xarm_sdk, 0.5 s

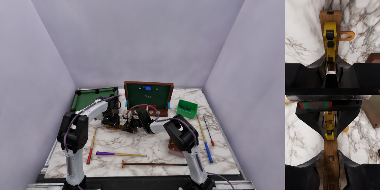R 362 107 24, 15 91 -38, 99 -16 1, 32. L 369 155 40, 0 0 -100, 99 -16 0, 16. Camera -96 -5 840, 68 -2 -73, -2 -100 1
right.set_servo_cartesian([362.4, 107.3, 24.4, 179.2, -67.8, 81.4])
right.set_gripper_position(301)
left.set_servo_cartesian([369.0, 155.0, 39.6, 179.8, 0.0, 81.1])
left.set_gripper_position(148)

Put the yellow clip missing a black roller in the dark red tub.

right.set_servo_cartesian([353.2, 99.7, 0.8, 186.1, -64.3, 75.1])
right.set_gripper_position(0)
left.set_servo_cartesian([365.0, 156.9, 72.8, 180.7, -0.5, 81.1])
left.set_gripper_position(0)
